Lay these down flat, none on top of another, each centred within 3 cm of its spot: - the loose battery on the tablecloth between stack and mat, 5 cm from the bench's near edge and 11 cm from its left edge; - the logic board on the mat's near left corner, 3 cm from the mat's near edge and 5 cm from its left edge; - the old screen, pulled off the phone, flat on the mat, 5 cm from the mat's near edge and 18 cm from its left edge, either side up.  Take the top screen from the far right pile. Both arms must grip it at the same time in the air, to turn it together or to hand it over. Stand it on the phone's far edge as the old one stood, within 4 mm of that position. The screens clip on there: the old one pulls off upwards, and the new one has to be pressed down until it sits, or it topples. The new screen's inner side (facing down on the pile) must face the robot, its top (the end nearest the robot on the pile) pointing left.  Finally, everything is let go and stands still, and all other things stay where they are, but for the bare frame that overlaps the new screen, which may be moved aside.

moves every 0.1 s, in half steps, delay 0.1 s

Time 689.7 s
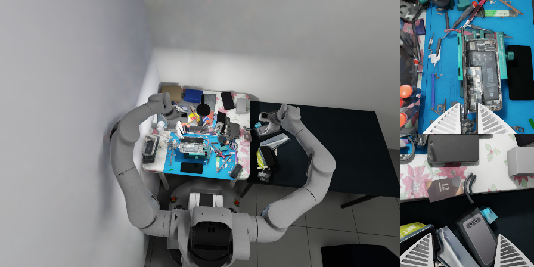C561 R608814434496595530525471593080e622724324 L474811416521597493490495401019e437683354

L438500508512510531500
L435508513510512529500
L431512515508512526500
L457508509505508516500e498502500
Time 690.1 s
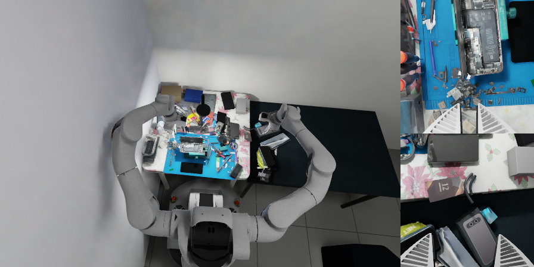C561 R608814434496595530525471593080e622724324 L461812418500600499483499401019e441678353

L459512511505508512505e490508503
L443522510503510514505
L443524510501510514500
L447522516503512512500
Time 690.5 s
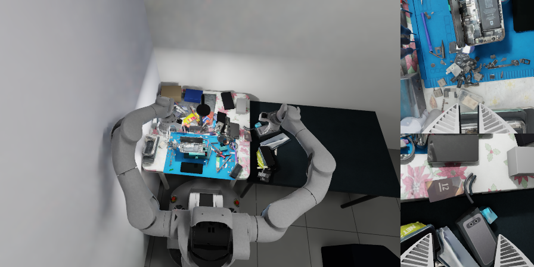C561 R608814434496595530525471593080e622724324 L449816420489599502476499403022e440680353

L441526516501514512500
L439528516501514510500
L437530516501512510505
L437530516501512510505
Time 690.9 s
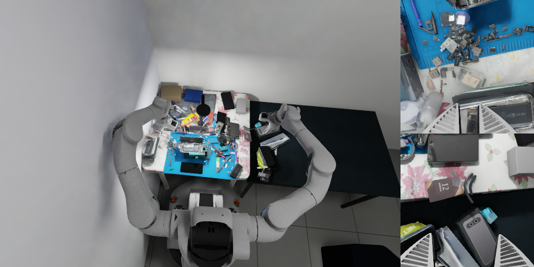C561 R608814434496595530525471593080e622724324 L438820423482598504468498405023e440683355

L443528516501512510500
L465520510500508506500e488522505
L476522508e486520503
L476526502500502502500
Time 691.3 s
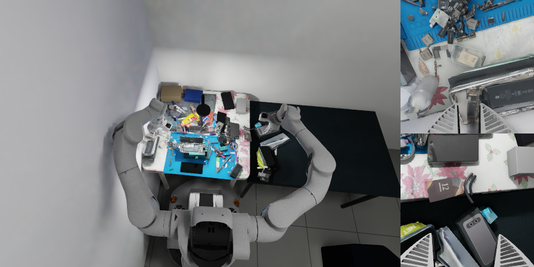C561 R608814434496595530525471593080e622724324 L428825426477597506463496407025e439688356

L476526502
L480520503
L482516503
L486514503
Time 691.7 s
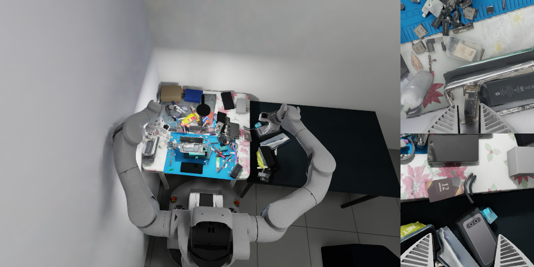C561 R608814434496595530525471593080e622724324 L423829426476597506462496408025e438691357

L490512503
L490510503500502502500
L490510503
L492510503
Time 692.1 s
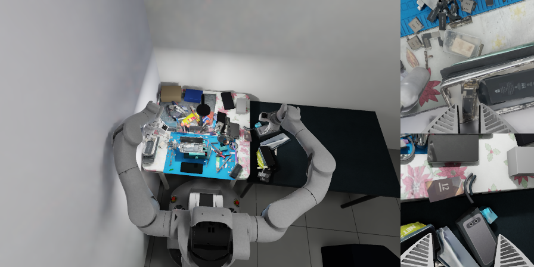C561 R608814434496595530525471593080e622724324 L421831427475597506462496408025e438693357

L492508503
L496504502
hold
hold
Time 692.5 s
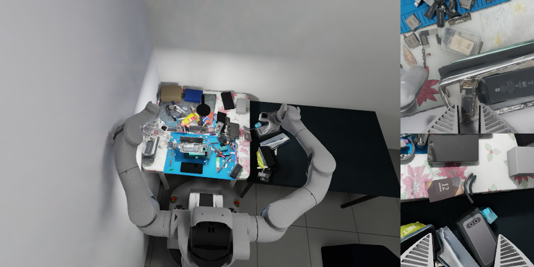C561 R608814434496595530525471593080e622724324 L421832427475597506462496408025e438694357

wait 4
L500504500
L502508496
L504510494
L504510494
L500508496
L500508498
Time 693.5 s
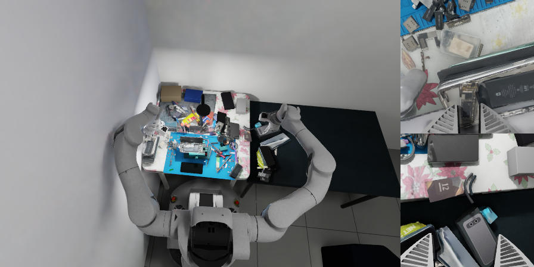C561 R608814434496595530525471593080e622724324 L421833426475597506461496408025e438695357

L500508498
L498508500
L498506502
L500506502
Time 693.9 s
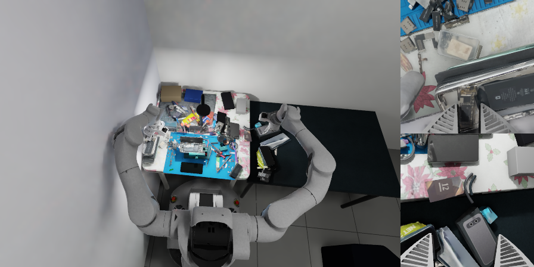C561 R608814434496595530525471593080e622724324 L421835426475597506461495408025e438696357

L500506502
L500506500
L500500500
hold
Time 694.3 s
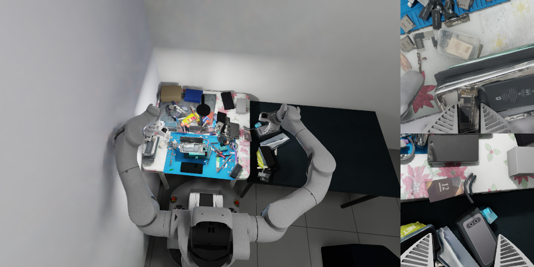C561 R608814434496595530525471593080e622724324 L421836426475597506461496408025e438696358

hold
L500496500
L502494500
L502496500
hold
L498502500
L498506500500500500495
L496508500500500500495
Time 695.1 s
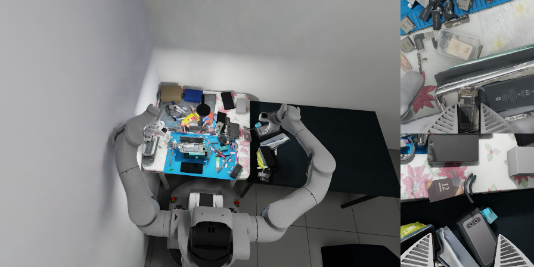C561 R608814434496595530525471593080e622724324 L421836426475597506461496408025e438696357

L500506500500500500492
L502504498500500500492
L502500498500500500495
L502500498500500500495
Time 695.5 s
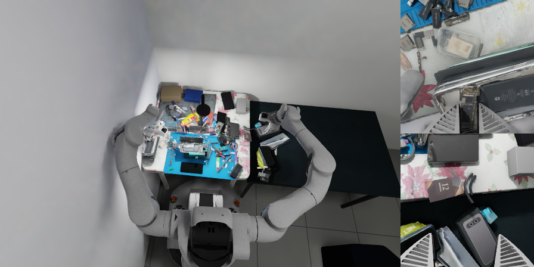C561 R608814434496595530525471593080e622724324 L420836426475597506461496408021e438697358

L502500498500500500506
hold
hold
hold
L500500500
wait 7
L502478498
L502458498
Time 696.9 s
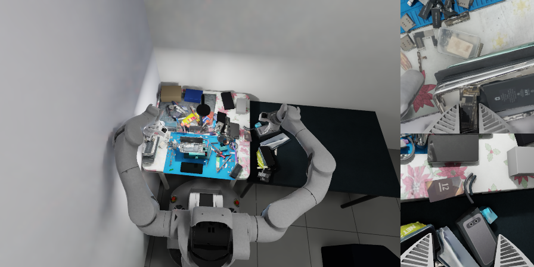C561 R608814434496595530525471593080e622724324 L421835426475597506460495408021e437695357

L515456481502496500500
L527468462504492502500
L541484449504490502500
L542492447504490502500
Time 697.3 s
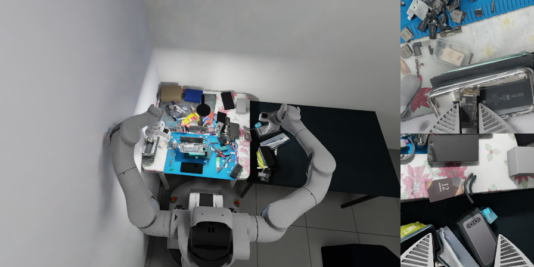C561 R608814434496595530525471593080e622724324 L425830420474596506464496407021e436688355

L540496447504492502500e489476489
L540496447504492502500e489482491
L540498445504490502500
L540500445502490502500
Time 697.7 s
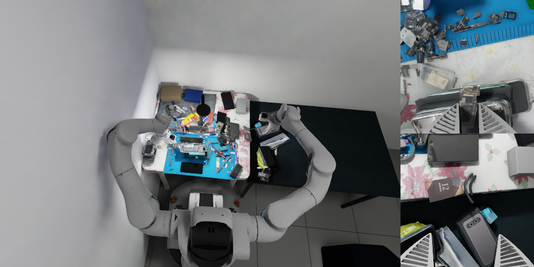C561 R608814434496595530525471593080e622724324 L434830406473596506471497404021e435683353

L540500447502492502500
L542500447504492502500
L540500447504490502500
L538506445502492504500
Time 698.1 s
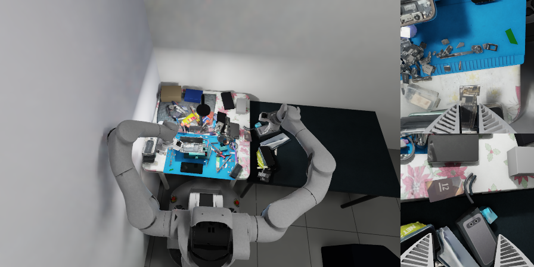C561 R608814434496595530525471593080e622724324 L443830396472596506477499403021e436682353

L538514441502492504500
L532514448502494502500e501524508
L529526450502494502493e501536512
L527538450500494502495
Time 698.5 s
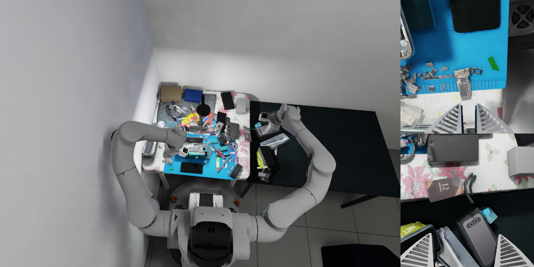C561 R608814434496595530525471593080e622724324 L451833386471595506482501402012e437685355

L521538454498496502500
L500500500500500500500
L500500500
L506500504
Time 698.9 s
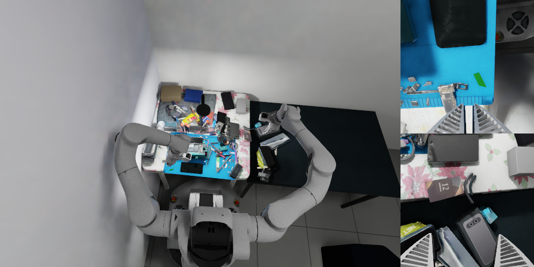C561 R608814434496595530525471593080e622724324 L453837382470595506483501401009e438689356

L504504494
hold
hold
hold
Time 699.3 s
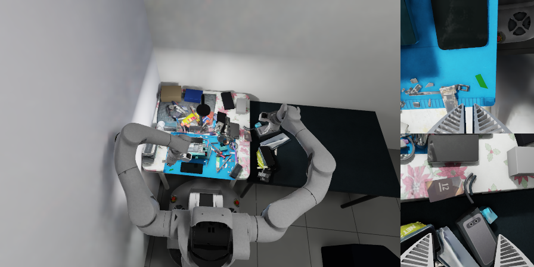C561 R608814434496595530525471593080e622724324 L454837381470595506483501401009e438689356

hold
L491508517498492494521
L482514529497486488521
L480514535499486486513
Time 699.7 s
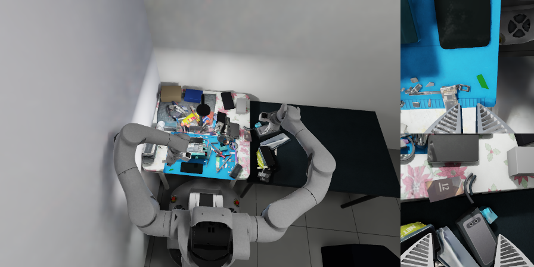C561 R608814434496595530525471593080e622724324 L453838383473596504486500401022e436690356

L486516525499490490500
L489518519500494494500
L491518511
L492516507
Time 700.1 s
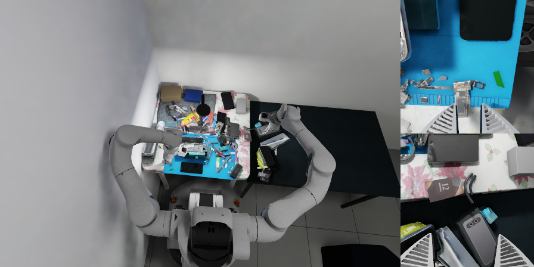C561 R608814434496595530525471593080e622724324 L450841388478598502493501400029e432691355

L494512506500498498500
L494512506
L494512506500498496500
L496512506
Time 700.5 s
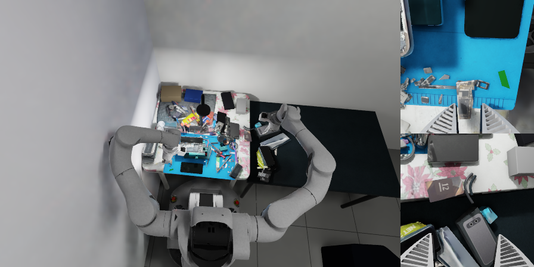C561 R608814434496595530525471593080e622724324 L449843389479598502494501400029e431693355

L494510506
L496506502
L498504500
hold
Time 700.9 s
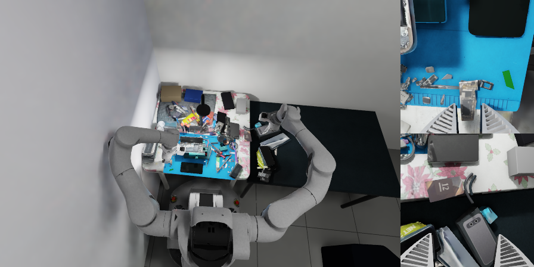C561 R608814434496595530525471593080e622724324 L449845390480598502495501400029e430693355

hold
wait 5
L500504500
L498508502498500502500
L498510502
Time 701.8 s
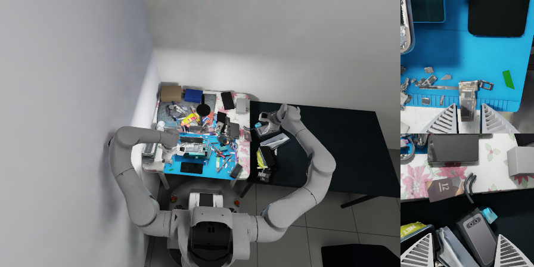C561 R608814434496595530525471593080e622724324 L448845390480598501495500400029e431694355

L500512502500500504500
L500510500
L500506502
L500504502
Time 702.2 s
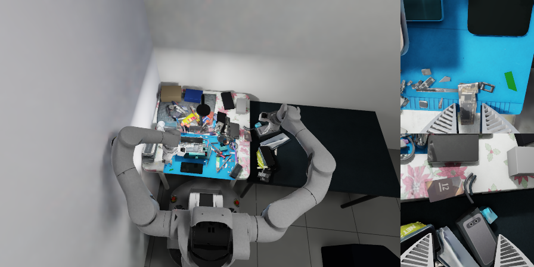C561 R608814434496595530525471593080e622724324 L448848390478598501494500400029e433696356

L500504502
L502504502
L502504502
L500504502
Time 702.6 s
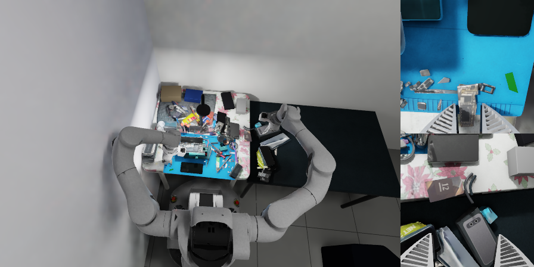C561 R608814434496595530525471593080e622724324 L448848390478598501494500400029e433697356

L500500500
hold
L500498500
L500496500
L500494500
L500496500
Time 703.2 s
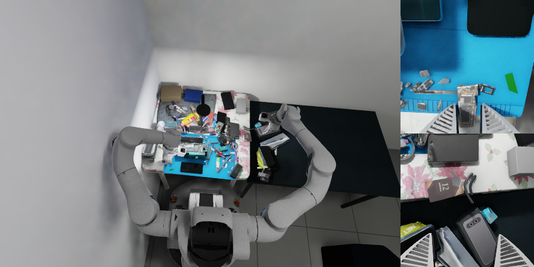C561 R608814434496595530525471593080e622724324 L449848389478598501494500400029e433697356

L498498500500500500495
L498502498500500500495
L498506500500500500492
L500504500500500500492
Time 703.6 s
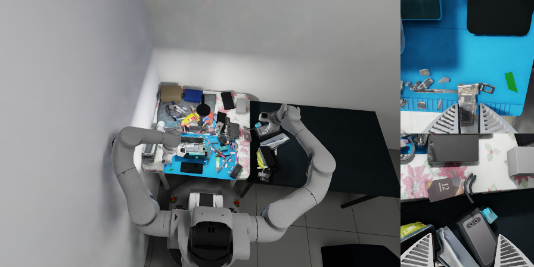C561 R608814434496595530525471593080e622724324 L448848389478598501494500400022e433697356

L500502502500500500492
L500502500500500500492
L500502500500500500495
L500502500500500500495
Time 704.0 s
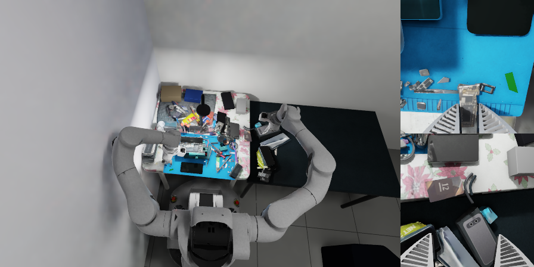C561 R608814434496595530525471593080e622724324 L448848389478598501494500400021e433697356

L500502500500500500506
L500500500
L502498500
L502496500
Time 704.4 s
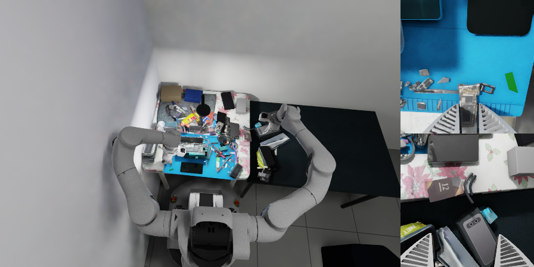C561 R608814434496595530525471593080e622724324 L448848389478598501494500400021e434696357

L500500500
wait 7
L502482498500504504500
L506464496501508510500
L516468477503508510500
L527482460503506508500
L518492471500504506500
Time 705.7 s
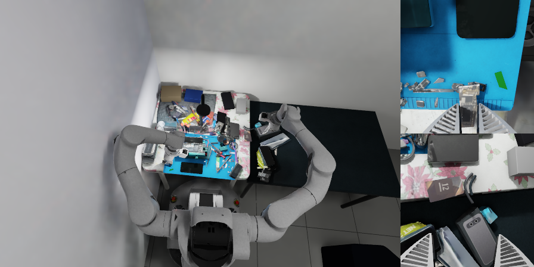C561 R608814434496595530525471593080e622724324 L451844385473596503490500401021e436694357

L516498471
L518498469500502504500
L518500467
L514502471500504504500
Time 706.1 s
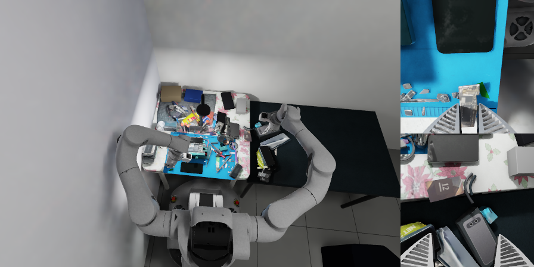C561 R608814434496595530525471593080e622724324 L455843380471596504488500401021e439695357

L509500483e526490502
L505506490e528488502
L510508505
L508510501
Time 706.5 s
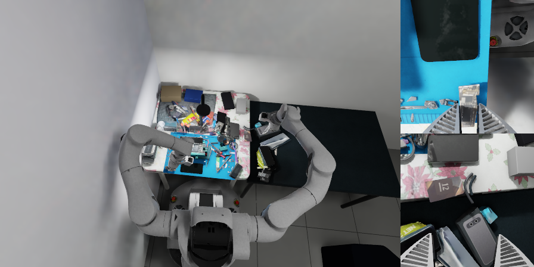C561 R608814434496595530525471593080e622724324 L456845377469595504487500401021e442695358

L506512496
L506510496e522494502
L506510496e528492502
L510506505
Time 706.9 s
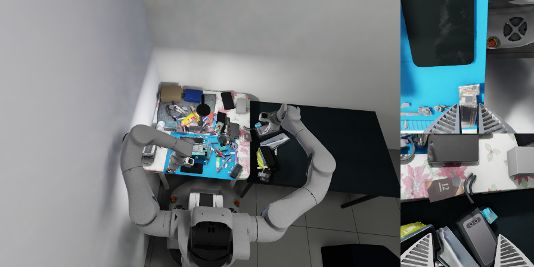C561 R608814434496595530525471593080e622724324 L456847375469595503487499401021e444696359

L506502506
L502502502500500500514
L502500500500500500508
hold
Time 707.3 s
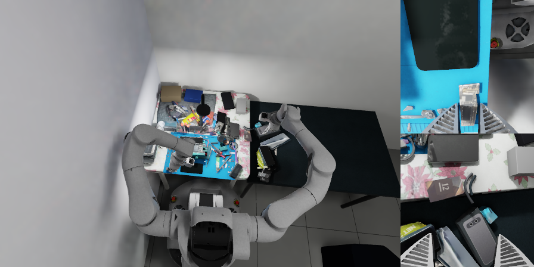C561 R608814434496595530525471593080e622724324 L457848376469595504487500401029e446695359

hold
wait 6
L493460509
L483420515
L471406538502500500512
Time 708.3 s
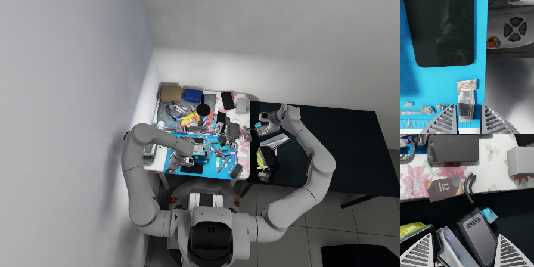C561 R608814434496595530525471593080e622724324 L455841375469595503487499401029e445690357

L462414555502500500512
L458440563500500502518
L461462567500500502513
L466478560500498502508
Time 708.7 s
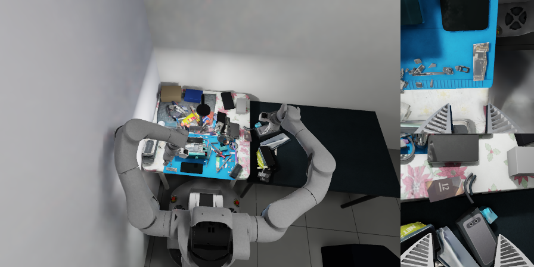C561 R608814434496595530525471593080e622724324 L447829386468595502487498401049e443680354

L466486558498498502513
L460490563496500502512
L460492565496500504508
L460494563496500504514
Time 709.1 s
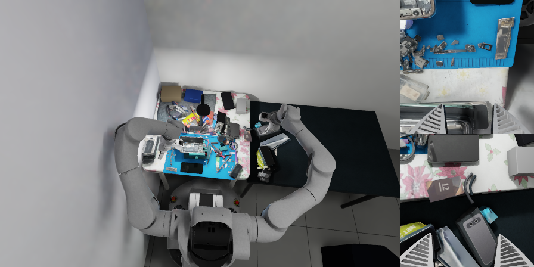C561 R608814434496595530525471593080e622724324 L439827397466594500488495401060e445680354

L458498561496500504513
L456498559496498504507
L456500559496498504512
L456502559496500502511
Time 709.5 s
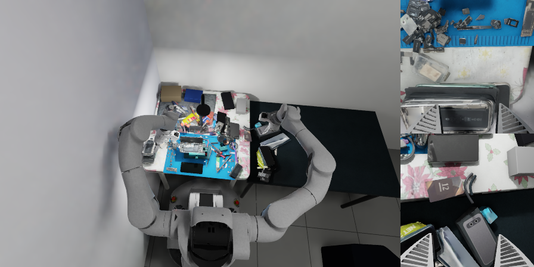C561 R608814434496595530525471593080e622724324 L431826409464593497489492401076e447685356

L460502553496500502507
L472502532
L480510525
L478514524
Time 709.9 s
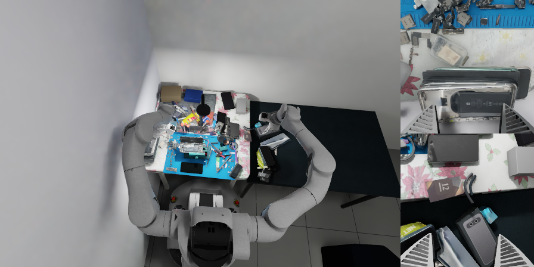C561 R608814434496595530525471593080e622724324 L426827417463593495490491401081e449692358

L477514522498500502500
L481512517
L485510515
L487508511
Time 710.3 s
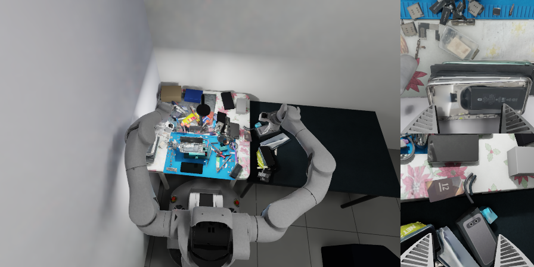C561 R608814434496595530525471593080e622724324 L423829421463593495490490401081e451697359

L489506509
L491506509
L493506509
L493504509
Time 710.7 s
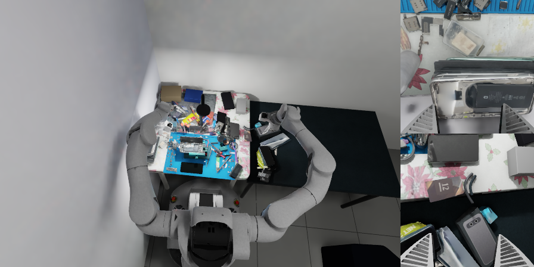C561 R608814434496595530525471593080e622724324 L421830423463593495490490401081e451700360

L492504507
L494502504
hold
hold
